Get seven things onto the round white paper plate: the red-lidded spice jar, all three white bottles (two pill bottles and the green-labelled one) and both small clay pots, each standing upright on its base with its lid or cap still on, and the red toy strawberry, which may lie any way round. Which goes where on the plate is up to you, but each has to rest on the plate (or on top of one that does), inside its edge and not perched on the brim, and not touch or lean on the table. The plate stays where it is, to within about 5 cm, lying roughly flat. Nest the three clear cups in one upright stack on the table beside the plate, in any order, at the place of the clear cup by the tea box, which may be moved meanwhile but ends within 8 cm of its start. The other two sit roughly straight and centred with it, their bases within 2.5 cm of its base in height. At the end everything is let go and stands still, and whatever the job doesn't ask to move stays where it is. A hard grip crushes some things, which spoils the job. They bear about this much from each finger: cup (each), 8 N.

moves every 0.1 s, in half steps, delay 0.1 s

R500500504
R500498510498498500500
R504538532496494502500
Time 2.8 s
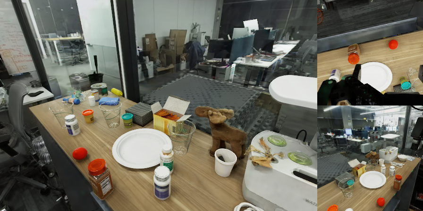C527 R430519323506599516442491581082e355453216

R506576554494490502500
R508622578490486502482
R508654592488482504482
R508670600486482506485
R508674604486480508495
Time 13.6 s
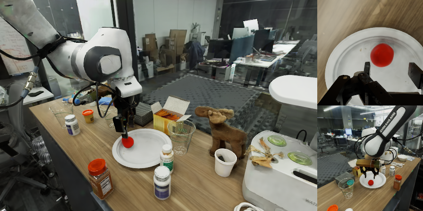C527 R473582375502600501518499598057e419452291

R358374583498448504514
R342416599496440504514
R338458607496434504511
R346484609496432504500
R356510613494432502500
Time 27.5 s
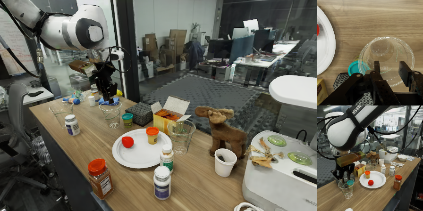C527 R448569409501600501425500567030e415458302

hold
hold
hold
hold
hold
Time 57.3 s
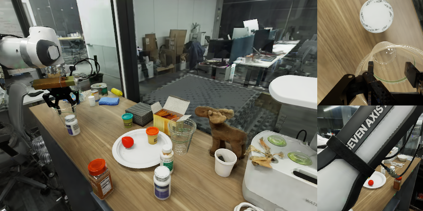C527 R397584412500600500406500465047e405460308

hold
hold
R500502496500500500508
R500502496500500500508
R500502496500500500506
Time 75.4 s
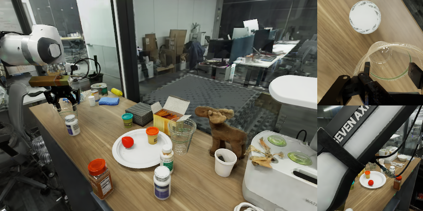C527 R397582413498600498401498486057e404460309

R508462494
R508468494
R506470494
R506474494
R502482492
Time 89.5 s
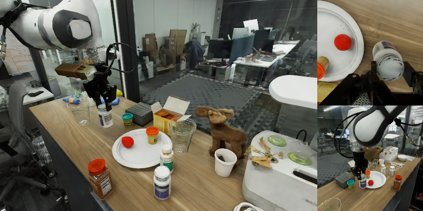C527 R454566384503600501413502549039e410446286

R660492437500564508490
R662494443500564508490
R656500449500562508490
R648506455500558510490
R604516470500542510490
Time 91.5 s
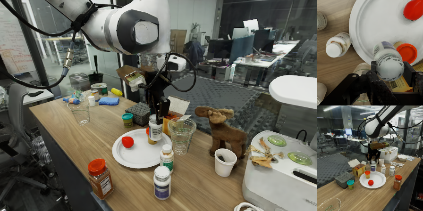C527 R500568368499600500454500589038e425453288

hold
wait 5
R500506498
R500510498
R500530496
R502548496
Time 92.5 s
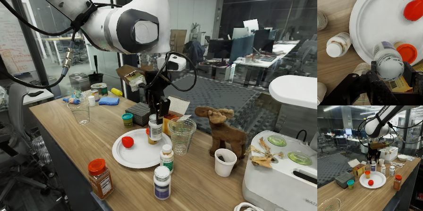C527 R500568367499600499453500588038e425453288

R504568498
R510582504
R514582506
R514574508
R514554510
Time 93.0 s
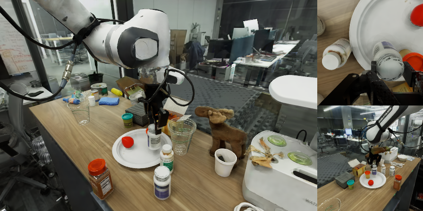C527 R499578365498600498453501588038e427455290

R514536510504500496490
R514522510504500496490
R514514510504500496490
R512512510504500496490
R512512510
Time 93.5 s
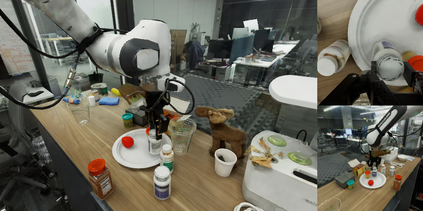C527 R499582365498600498453500588038e429457291

R510514510
R508514508
R506512506
R504508504
hold
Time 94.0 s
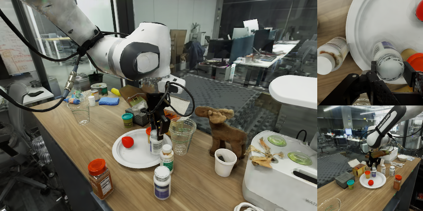C527 R500583366499600500453500588038e429458291

hold
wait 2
R500488500500500500514
R496472496500500500513
R474456504502508508513
R450438512504516518507
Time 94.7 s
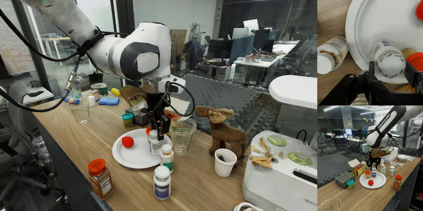C527 R500583367499600501454499589048e429458291

R404444530506534538500
R368452545508548554500
R344466557510558564530
R336476563510562570530
R334480563508566572527
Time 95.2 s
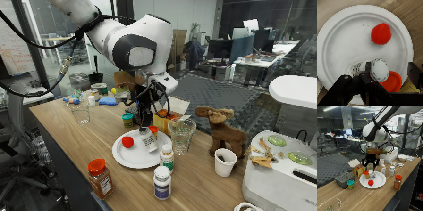C527 R482577376474596512479482596059e428456290

R334486561508566574519
R334490561508566576510
R332490559508564576500
R334488559506564576500
R336488561506564574500
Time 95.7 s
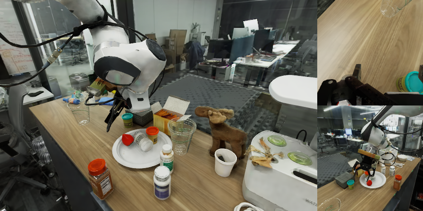C527 R452576392444573540531474592082e429457290

R340490561506564572500
R340494559506564572500
R364514547506552562500
R388536536506542550500
R432538518504526532500
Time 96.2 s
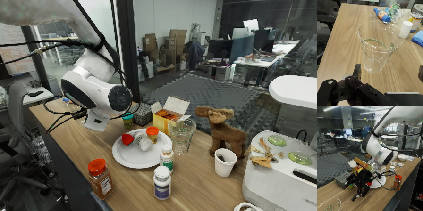C527 R423576405440542568572492569082e429458292

R466532508502514520500
R488512504502506510500
R498494504502502506500
R498484508
R494480508
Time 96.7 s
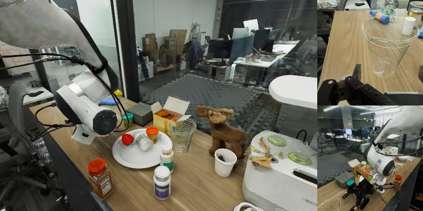C527 R417584406443536574579499562082e433463295

R490482508
R490482506
R492486504
R496488502
R498492498
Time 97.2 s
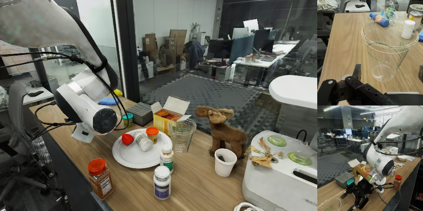C527 R417582407442535574578499562082e433463294

R500494498
R498494498
R498494498
R498494498
R498496498
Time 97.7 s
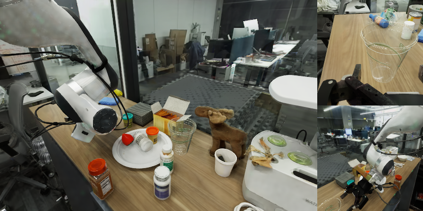C527 R417582407442534574579500562082e433463294

R500498496
R500498496
R500500496
R498500496
R498502496
R498502496
R498502496
R496502502
R496500508
R488506520
R478512532
R468518546
R464524556
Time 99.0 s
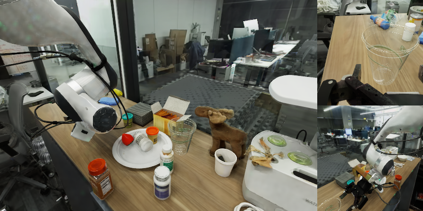C527 R415581408441534573578500563082e432463295

R466532562
R470538566498506500500
R478538560498508500500
R486538554498508500500
R494532542498506498500
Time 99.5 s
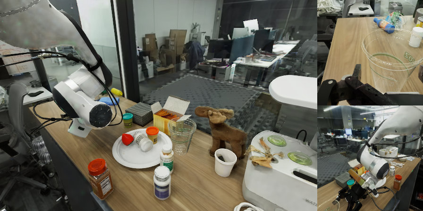C527 R408582414440534572577500564082e431466299

R500528534500506498500
R502524530500506498500
R502524526498506498500
R502524524498506498500
R500522524498506498500
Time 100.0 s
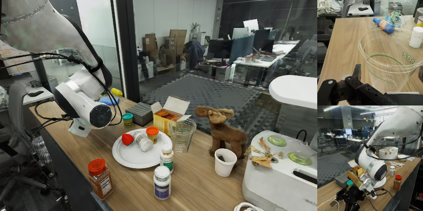C527 R407583417440533572577500564082e432467301

R500522524498506498492
R500522524498506498492
R500520520500506498494
R500518514
R502510506
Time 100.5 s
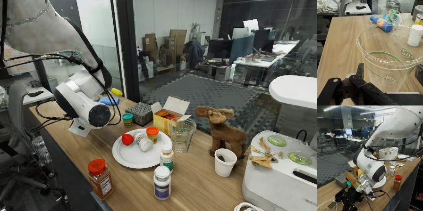C527 R407585419442535573578501562074e432469302

R504504502
R504496500
R504494498
R502494496
R502494496
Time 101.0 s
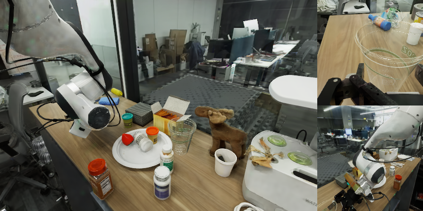C527 R407587420442534574579500561074e432470303

R500494496
R500494496
R500492496
R500490494
R500480496
R500470494
R498458494
R496450492
R494456488
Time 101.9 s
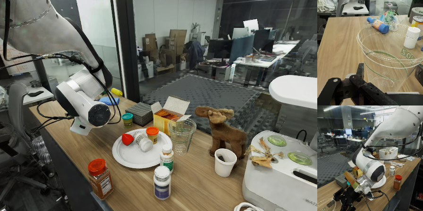C527 R408584421443534575579498561074e432469302

R494464486
R492478486
R492488486496498504500
R494494488496498504500
R494496488496498504500
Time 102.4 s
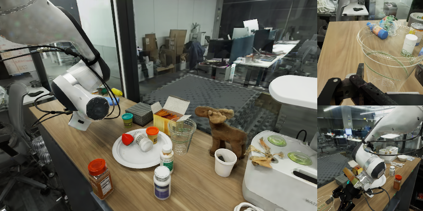C527 R408579421443534575579497561074e430466301

R494496488496498504500
R494494488496498504500
R494494490
R496494492
R496494494
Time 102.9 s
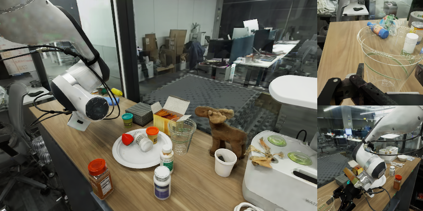C527 R408579420443534574579500561074e430465300

R496496496
hold
hold
hold
hold
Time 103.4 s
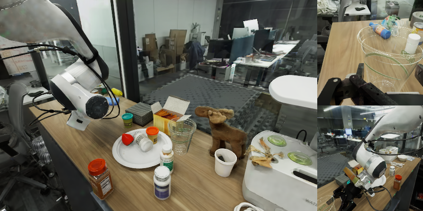C527 R407578419442535574578500562074e429465300

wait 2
R502504502
R502508502
R502516502
R500524502
R500534502
R502542504
R504542506
R506540508
R506532512
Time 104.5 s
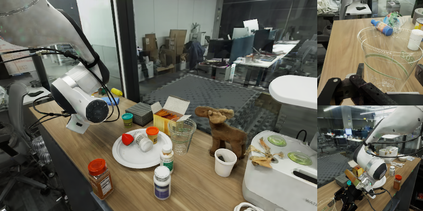C527 R407582418441535573578502562074e430466300

R508524514
R508520514504502498508
R508516514504502498508
R508516514504502498506
R508514514
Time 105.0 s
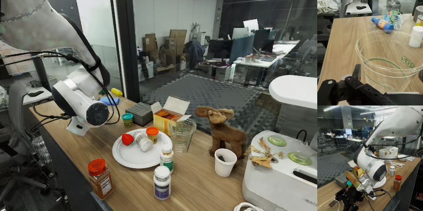C527 R406583418441535573578502562082e431467301

R508514514
R506514514
R504510512
R502506510
R500502506
